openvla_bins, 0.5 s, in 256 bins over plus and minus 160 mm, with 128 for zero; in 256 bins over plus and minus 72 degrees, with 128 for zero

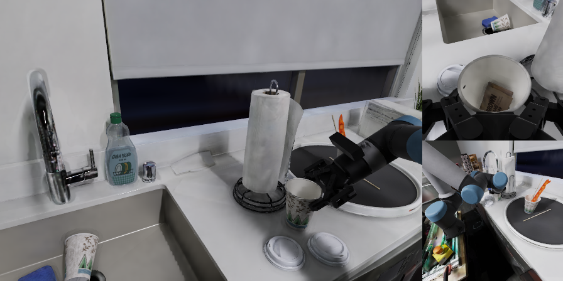R 239 140 641, -80 58 16, -12 -42 90, 78. Camera 472, 5 -91 -41

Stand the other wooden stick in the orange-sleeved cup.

128 129 128 128 128 128 255
